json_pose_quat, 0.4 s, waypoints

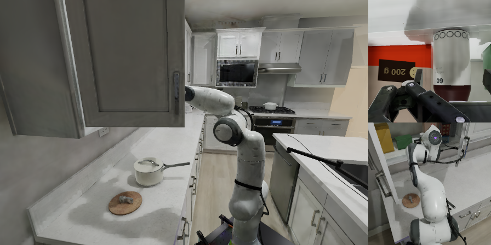R 696 265 601, 75 44 -49, -51 86 -1, 79. Camera -312 622 723, 75 -60 -27, -62 -78 0
{"arm": {"position": [0.696, 0.265, 0.601], "rotation": [0.487, -0.229, 0.833, 0.130], "gripper": 0.079}}

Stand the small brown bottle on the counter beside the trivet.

{"arm": {"position": [0.697, 0.266, 0.604], "rotation": [0.491, -0.218, 0.833, 0.130]}}
